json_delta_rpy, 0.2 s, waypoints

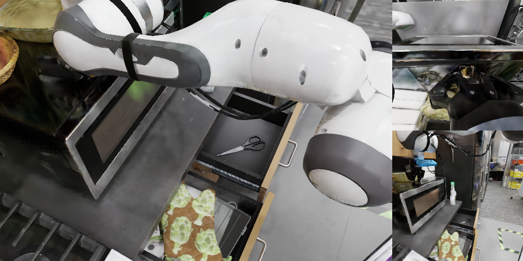R 748 270 327, 25 10 -96, -39 92 -1, 44. Camera 144 437 964, 44 -34 -83, -61 -79 0

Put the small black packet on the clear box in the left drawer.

{"arm": {"position": {"x": -0.7, "y": -0.5, "z": -1.1}, "rotation": {"roll": 0.0, "pitch": 0.7, "yaw": 0.0}, "grip": 0.04}}
